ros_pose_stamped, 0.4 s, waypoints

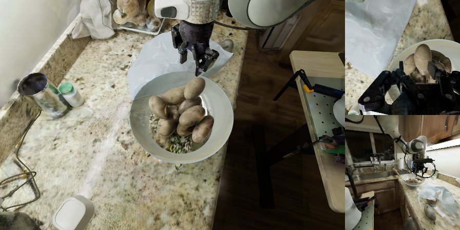R 593 -18 163, 2 -1 -100, -72 69 -2, 55. Camera 615 361 585, 4 -46 -89, -100 -7 -1
pose: {position: {x: 0.5928, y: -0.0177, z: 0.1627}, orientation: {x: -0.392, y: 0.920, z: -0.010, w: 0.005}}
gripper: {position: 0.0554}

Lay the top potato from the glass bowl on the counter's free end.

pose: {position: {x: 0.5810, y: -0.0035, z: 0.1729}, orientation: {x: -0.403, y: 0.914, z: -0.031, w: 0.014}}
gripper: {position: 0.0781}
